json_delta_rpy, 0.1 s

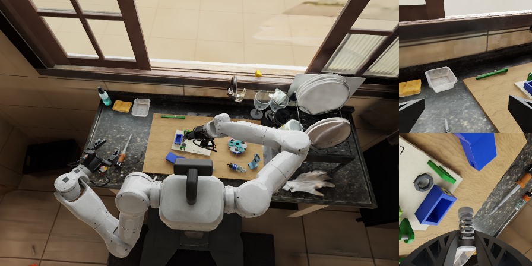R 366 67 142, 8 73 -68, -51 61 60, 15. L 256 412 215, 88 -38 -28, -39 -92 -1, 90. Camera -178 -25 1209, 47 2 -88, 6 -100 1

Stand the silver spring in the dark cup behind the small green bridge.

{"right": {"position": {"x": -0.3, "y": 1.5, "z": -2.2}, "rotation": {"roll": -0.6, "pitch": -2.9, "yaw": 3.1}, "grip": 0.00}}
